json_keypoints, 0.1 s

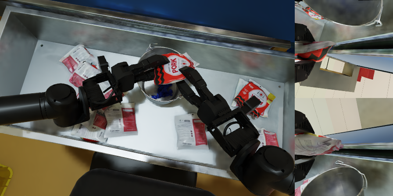R 408 -61 356, 70 67 -25, -34 0 -94, 53. L 441 0 338, 54 -81 -20, 34 -1 94, 35. Camera 159 3 991, 24 5 -97, 19 -98 0
{"right": {"points": [324.2, -141.3, 386.5, 420.1, -60.5, 390.6, 395.4, -60.7, 321.8]}, "left": {"points": [376.1, 98.0, 362.8, 450.8, 0.1, 364.4, 431.9, 0.4, 312.6]}}

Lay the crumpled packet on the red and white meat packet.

{"right": {"points": [330.8, -136.7, 384.7, 426.7, -56.2, 388.0, 402.4, -56.4, 320.6]}, "left": {"points": [376.3, 98.3, 362.6, 448.9, 0.3, 358.8, 434.0, 0.5, 318.1]}}
